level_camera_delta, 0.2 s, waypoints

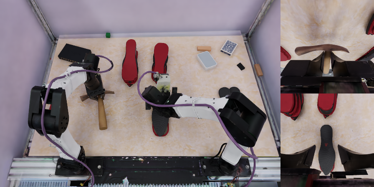R 62 890 450, 0 69 72, 100 0 0, 86. L -226 897 481, 3 98 20, 96 -8 25, 22. Camera 956, -3 87 49, 100 3 0

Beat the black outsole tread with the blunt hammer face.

R500500500500500500501 L501500498498500500478
